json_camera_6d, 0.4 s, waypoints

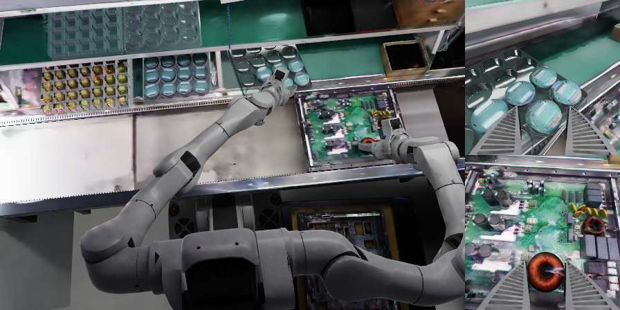R 497 -40 1284, -7 -10 99, 98 -18 5, 57. L 200 -276 1353, 36 -40 84, 88 45 -16, 75. Camera 1252, -2 -32 -95
{"right": {"position": [0.497, -0.040, 1.284], "rotation": [-0.175, -0.979, -0.108, 0.982, -0.181, 0.048], "gripper": 0.057}, "left": {"position": [0.200, -0.276, 1.353], "rotation": [0.311, -0.797, -0.517, 0.878, 0.450, -0.164], "gripper": 0.075}}

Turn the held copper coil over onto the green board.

{"right": {"position": [0.498, -0.041, 1.290], "rotation": [-0.174, -0.978, -0.113, 0.983, -0.180, 0.047], "gripper": 0.051}, "left": {"position": [0.202, -0.278, 1.357], "rotation": [0.310, -0.796, -0.519, 0.877, 0.451, -0.167], "gripper": 0.077}}
